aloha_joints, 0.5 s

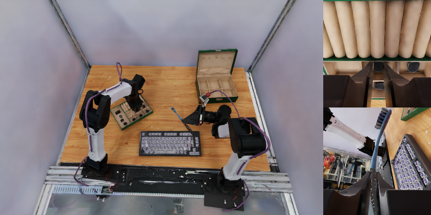R joints 8 104 32 77 -77 75, 266 -91 150, 7 100 2, 32 -1 -95, 9. L joints -18 116 83 -49 -12 -56, 374 199 21, 18 17 -97, 65 -76 -1, 15. Camera -146 -47 954, 50 9 -86, 13 -99 -3
[-0.307, 2.025, 1.451, -0.861, -0.214, -0.985, 0.17, 0.147, 1.821, 0.556, 1.343, -1.352, 1.307, 0.10]

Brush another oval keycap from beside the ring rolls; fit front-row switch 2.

[-0.385, 1.903, 1.589, -1.041, -0.169, -0.874, 0.00, 0.153, 1.821, 0.555, 1.343, -1.357, 1.307, 0.00]
